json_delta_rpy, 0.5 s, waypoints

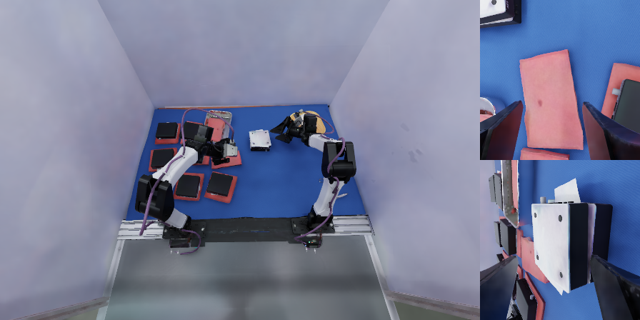R 479 -170 103, 57 71 -41, 1 -50 -86, 70. L 326 94 141, 19 -72 -66, -95 3 -30, 59. Camera -140 45 955, 47 -1 -88, -4 -100 0

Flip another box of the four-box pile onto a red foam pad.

{"right": {"position": {"x": -0.8, "y": 6.5, "z": -28.7}, "rotation": {"roll": -0.4, "pitch": -0.6, "yaw": -0.7}, "grip": 0.83}, "left": {"position": {"x": 62.4, "y": -37.7, "z": 6.1}, "rotation": {"roll": -14.0, "pitch": 9.6, "yaw": -3.3}, "grip": 0.60}}
